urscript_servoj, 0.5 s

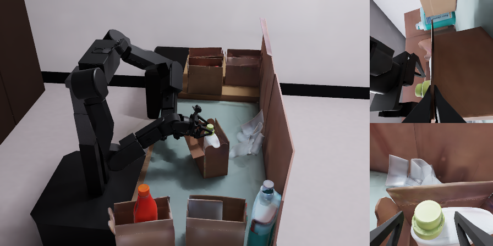R joints -14 6 28 -103 -6 -15 42, 496 -58 143, 91 24 -33, 26 -97 0, 71. L joints 52 -24 -113 89 -55 29 -47, 398 -47 91, 70 -71 9, 21 8 -97, 2. Camera 542 -1551 1193, -9 82 -56, 99 10 0
servoj([-0.2368, 0.0972, 0.4870, -1.8019, -0.1051, -0.2582, 0.7360]) # right
rq_move(74) # right
servoj([0.9087, -0.4228, -1.9667, 1.5473, -0.9678, 0.5065, -0.8227]) # left
rq_move(249) # left

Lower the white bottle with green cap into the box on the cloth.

servoj([-0.2453, 0.0936, 0.4881, -1.8247, -0.0959, -0.2611, 0.7992]) # right
rq_move(72) # right
rq_move(255) # left
